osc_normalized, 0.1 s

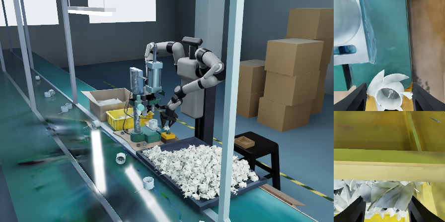R 283 -201 67, 38 -4 -93, 10 100 0, 41. L 294 116 86, 13 -22 -97, -97 18 -17, 43. Camera 1281 1545 823, -54 -77 -34, -82 57 0

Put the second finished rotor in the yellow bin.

[0.011, 0.005, 0.005, 0.002, -0.014, 0.002, 0.20, 0.006, -0.008, -0.008, -0.004, -0.005, -0.003, 0.13]
